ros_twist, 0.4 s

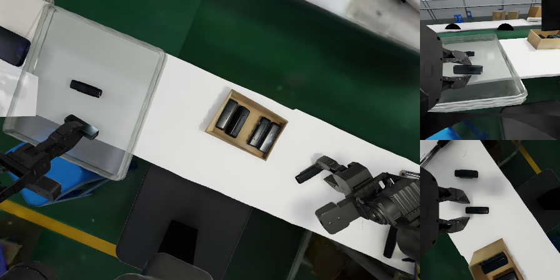R 372 -285 55, 1 -1 -100, 56 83 0, 44. L 196 428 52, 63 -10 -77, -76 12 -64, 33. Camera 358 64 718, -5 -1 -100, 39 -92 -1

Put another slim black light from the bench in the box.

right_twist: {linear: {x: 0.000, y: 0.000, z: 0.000}, angular: {x: 0.00, y: 0.00, z: 0.00}}
right_gripper: {position: 0.044}
left_twist: {linear: {x: 0.005, y: -0.011, z: 0.080}, angular: {x: 0.08, y: 0.52, z: -0.04}}
left_gripper: {position: 0.000}
